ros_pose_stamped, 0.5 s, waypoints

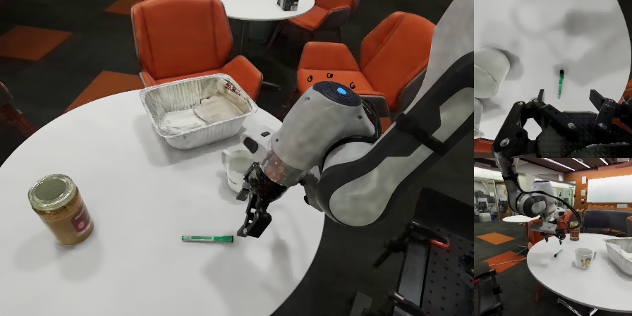R 553 134 105, 28 19 -94, -53 85 1, 88. Camera 404 474 660, 32 -63 -71, -85 -52 7
pose: {position: {x: 0.5532, y: 0.1342, z: 0.1049}, orientation: {x: -0.270, y: 0.947, z: 0.052, w: 0.164}}
gripper: {position: 0.0881}

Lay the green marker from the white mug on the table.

finished: true
